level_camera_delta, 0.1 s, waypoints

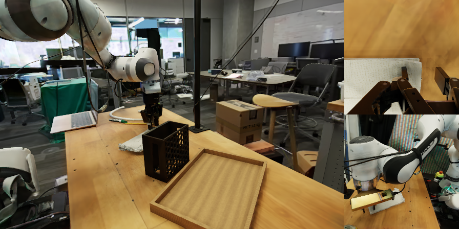R -103 325 854, 0 100 -1, 52 1 85, 43. Camera 353, -1 30 95, 100 5 0

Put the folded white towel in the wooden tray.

R501504499501498500497
